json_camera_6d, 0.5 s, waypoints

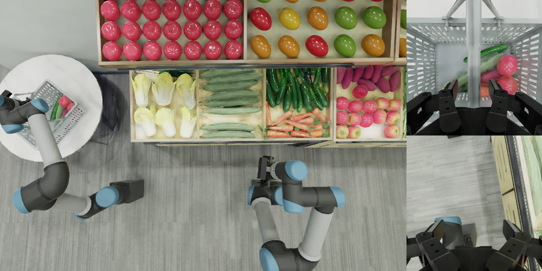R 274 176 1148, -26 17 95, 15 -96 21, 85. L -1016 -150 1381, -13 3 99, 61 -78 10, 47. Camera 1651, 0 -14 -99
{"right": {"position": [0.274, 0.176, 1.148], "rotation": [-0.953, -0.202, -0.227, 0.154, -0.965, 0.214], "gripper": 0.085}, "left": {"position": [-1.016, -0.150, 1.381], "rotation": [-0.779, -0.621, -0.087, 0.613, -0.783, 0.105], "gripper": 0.047}}

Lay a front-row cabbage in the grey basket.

{"right": {"position": [0.274, 0.176, 1.148], "rotation": [-0.953, -0.202, -0.227, 0.153, -0.964, 0.216], "gripper": 0.085}, "left": {"position": [-0.995, -0.150, 1.318], "rotation": [-0.755, -0.652, -0.071, 0.646, -0.758, 0.096], "gripper": 0.069}}
